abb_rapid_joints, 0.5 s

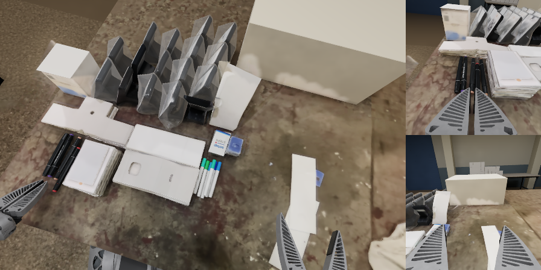R joints -145 -6 38 -160 47 -20 -15, 329 -458 224, 87 -32 -37, -36 -93 -5, 119. L joints 102 57 -12 -127 -60 39 4, 490 249 57, 69 -32 -64, -37 -93 6, 8. Camera 386 -205 710, 34 -7 -94, -8 -100 5
T_ROB_R: MoveAbsJ [-144.9,-6.1,38.4,-160.2,46.6,-19.9,-15.3], vmax, fine, tool0;
T_ROB_R: g_MoveTo 119.0;
T_ROB_L: MoveAbsJ [102.2,56.6,-11.7,-127.2,-59.5,38.7,3.9], vmax, fine, tool0;
T_ROB_L: g_MoveTo 8.0;

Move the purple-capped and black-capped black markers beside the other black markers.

T_ROB_L: MoveAbsJ [109.8,53.8,-10.1,-128.0,-53.3,32.3,3.9], vmax, fine, tool0;
T_ROB_L: g_MoveTo 0.0;
